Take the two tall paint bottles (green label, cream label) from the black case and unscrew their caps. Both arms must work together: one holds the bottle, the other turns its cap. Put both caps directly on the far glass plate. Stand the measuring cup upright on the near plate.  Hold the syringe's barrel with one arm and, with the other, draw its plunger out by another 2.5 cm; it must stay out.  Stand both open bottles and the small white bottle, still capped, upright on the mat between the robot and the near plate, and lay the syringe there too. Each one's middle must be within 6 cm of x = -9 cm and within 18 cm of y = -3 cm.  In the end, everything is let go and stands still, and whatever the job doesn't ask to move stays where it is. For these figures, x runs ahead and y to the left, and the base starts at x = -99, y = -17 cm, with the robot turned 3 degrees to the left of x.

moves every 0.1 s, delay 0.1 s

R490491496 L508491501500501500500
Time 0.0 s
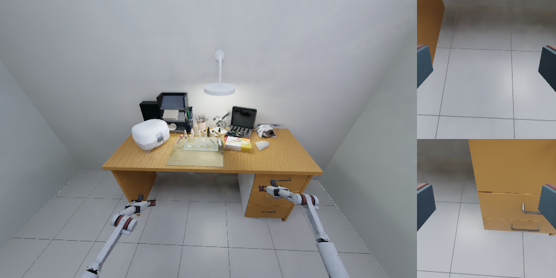C535 R590702399496569572600503502079e599657253 L399711384501569572600500499080e391659238 E500536

R475484492501500500500 L515484500499502500500
R468478490 L521477501499503500495
R463475488502500501500 L524473502499504500495
R460471487503500501495 L528469502498504500493
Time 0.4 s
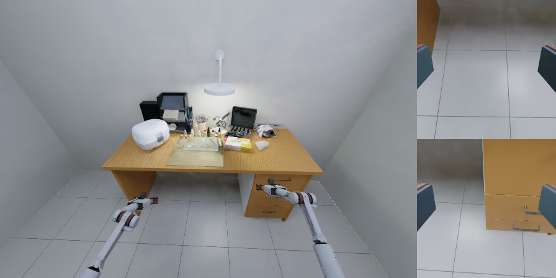C535 R583694396498568573600501501079e594658252 L406703384503570571600500495078e393659240 E500536

R457470486502500501495 L530466503498504500500
R456468486502500500493 L531465504499505499495
R456468486 L531466504499505499500
R456468486502500501500 L531465503499505500494
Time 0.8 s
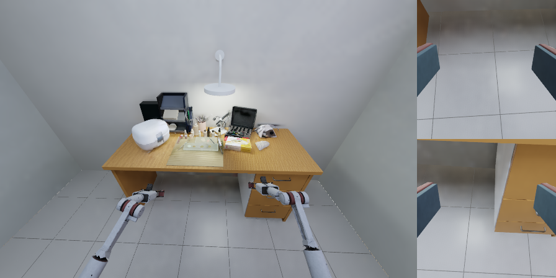C535 R567680390500566575600500500073e583658249 L419689385508572569599500488071e396659248 E500536

R457467486 L531465503499505500500
R455467486502500501500 L531465504499505500495
R455467486503501501500 L531465504499505500500
R455467486502500501495 L531465503499504500495
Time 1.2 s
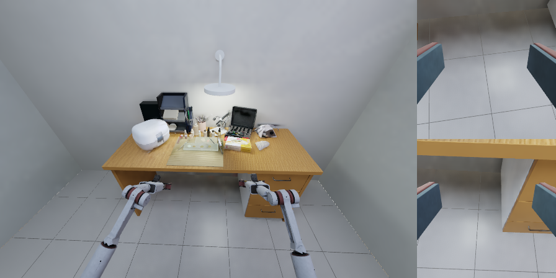C535 R551667384502564577600500498072e571657248 L432674387513573567598501480066e401657259 E500536

R456467486502499501495e486496509 L531465503499504500500
R456467486502500501493e491496513 L532464504499505500494
R457466486503500499500 L531465503498505500500e507487535
R461468488 L528468503499504499495e503486533
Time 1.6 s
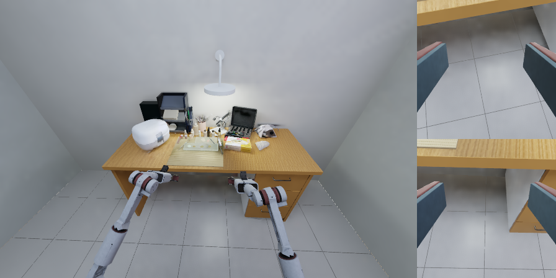C535 R535654378503562578600499497065e563655251 L446659388518574565596501473060e407653271 E500536

R460471488e489494519 L524471504500504500500
R466475490502499501500e500496524 L520476502499504500500
R472476493503499500500 L518479501499503500500
R483488495 L509490501e498493514
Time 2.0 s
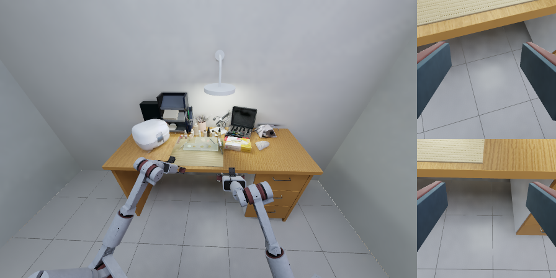C535 R521642373504561579600499496064e557652258 L456647389522575563594500467057e410648282 E500536

R491496498e501499506 L502498500e492497506
R495499499e504500505 L499501499
R496498500 L499502499
R495499499 L499502499
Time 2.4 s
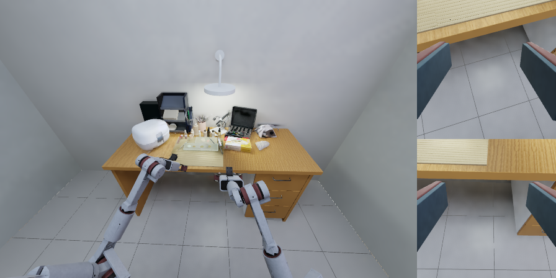C535 R518640372503560580600499496064e557651260 L458644390522575563594501466057e410646286 E500536

R495500499 L499502499
R497500500
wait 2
B505500501
B510499501
B515499500
B518499500
B519499500
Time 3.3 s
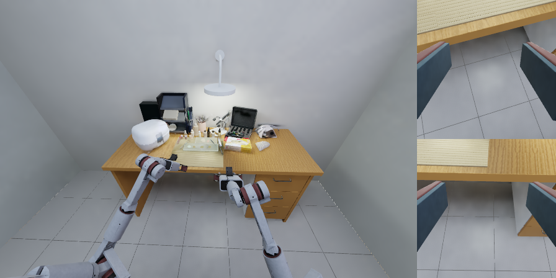C535 R518640373503560580600499496064e557651260 L458645390522575563594500466057e410646286 E500536

B519499500
B519499500
B519498500
B519498500
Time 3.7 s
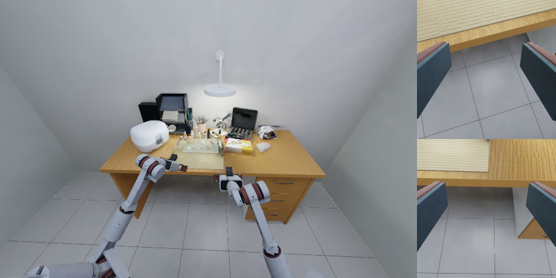C535 R520641371503560580600499497064e559652259 L460645388522575563594500467057e412647284 E500536

B519498500
B520498500
B520498500
B520498500
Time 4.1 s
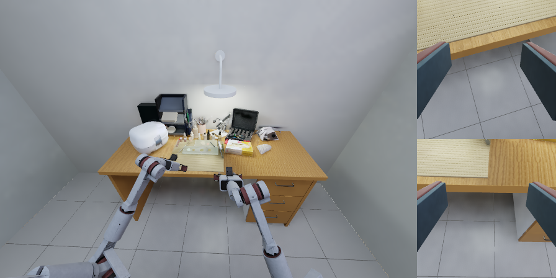C535 R521639376503560580600499497064e561651263 L461644393522575563594500467057e413645289 E500536

B519498500
B519498500
B519498500
B519498500
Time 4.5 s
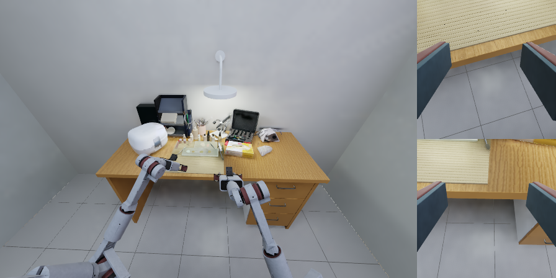C535 R524642374503560580600499497064e563653262 L464646392522575563594500467057e415648288 E500536

B519498500
B519498500
B519498500
B519498500
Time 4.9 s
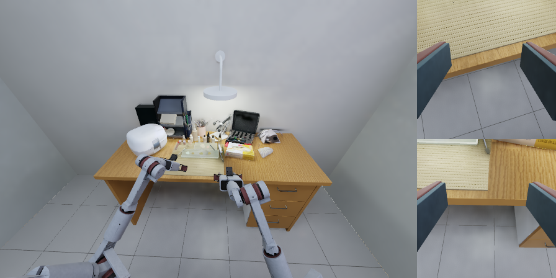C534 R521638373502560580600499498064e561649261 L461642390522575563594500467057e413644285 E500536

B519499500
B519499500
B519498501
B519498500
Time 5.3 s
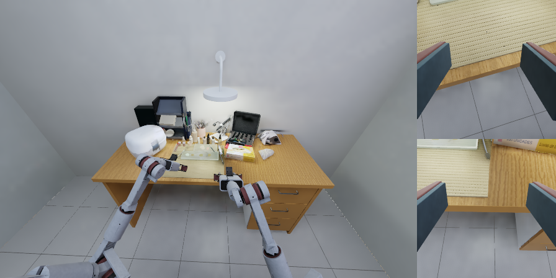C535 R519635373503560580600499496064e558646261 L459639391522575563594500466057e411641287 E500536

B519498500
B520498500
B520498500
B520498500
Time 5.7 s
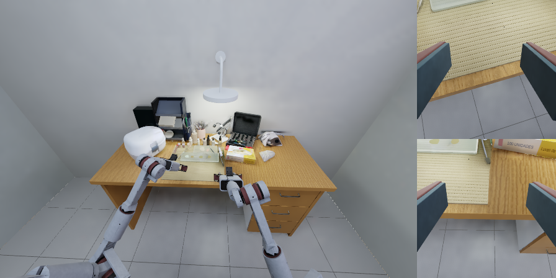C534 R520638374502560580600499498064e560649262 L459643391522575563594500467057e412644286 E500536

B519498500
B519498500
B519498500
B519498500
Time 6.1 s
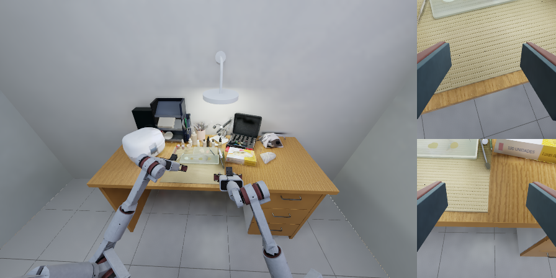C535 R520638373503560580600499496064e558649260 L460643391522575563594500466057e411644287 E500536

B519499500
B519499500
B519498500
B519498500
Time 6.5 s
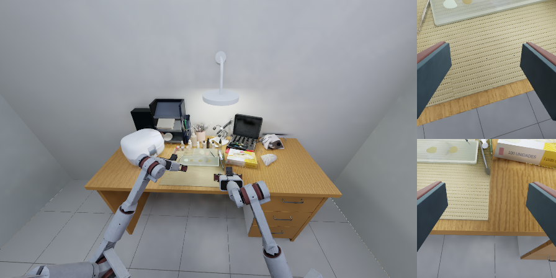C535 R522639373501560580600499499064e563651261 L461644389521575563595500468057e415645284 E500536

B519498500
B519498500
B519498500
B519498500
